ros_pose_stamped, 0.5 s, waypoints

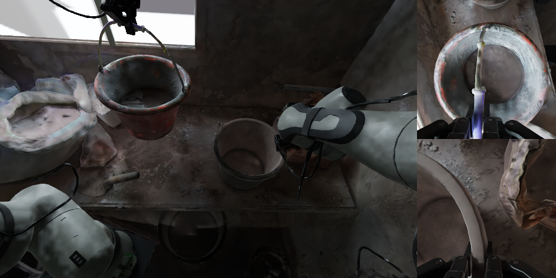R 510 -161 168, 16 20 -97, 30 -94 -14, 18. L 446 332 560, 8 0 -100, -100 0 -8, 13. Camera -8 1 847, 56 14 -82, 30 -95 5
right_pose: {position: {x: 0.5105, y: -0.1612, z: 0.1675}, orientation: {x: -0.981, y: -0.145, z: -0.092, w: 0.086}}
right_gripper: {position: 0.0178}
left_pose: {position: {x: 0.4460, y: 0.3321, z: 0.5596}, orientation: {x: -0.708, y: 0.705, z: -0.027, w: 0.030}}
left_gripper: {position: 0.0133}

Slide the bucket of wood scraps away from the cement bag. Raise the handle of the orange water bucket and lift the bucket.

right_pose: {position: {x: 0.5104, y: -0.1609, z: 0.1677}, orientation: {x: -0.981, y: -0.145, z: -0.092, w: 0.086}}
right_gripper: {position: 0.0001}
left_pose: {position: {x: 0.4456, y: 0.3362, z: 0.5995}, orientation: {x: -0.708, y: 0.704, z: -0.037, w: 0.038}}
left_gripper: {position: 0.0001}
